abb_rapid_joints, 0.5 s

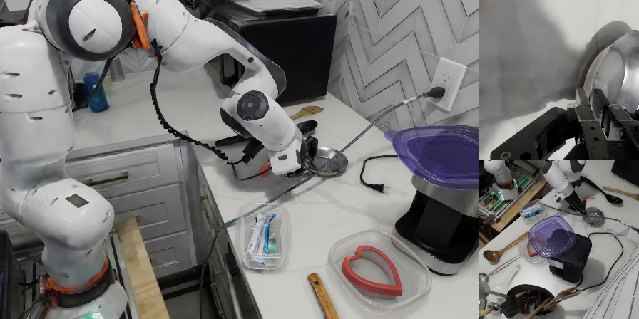R joints 33 9 -23 -131 91 176 0, 619 36 26, 62 14 -77, 75 16 64, 12. Camera 118 -554 592, 35 74 -58, 90 -44 -2
MoveAbsJ [33.3,9.0,-22.9,-130.9,91.5,176.1,-0.5], vmax, fine, tool0;
g_MoveTo 12.3;

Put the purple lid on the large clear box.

MoveAbsJ [33.9,1.5,-23.4,-137.6,76.5,178.4,11.8], vmax, fine, tool0;
g_MoveTo 12.9;
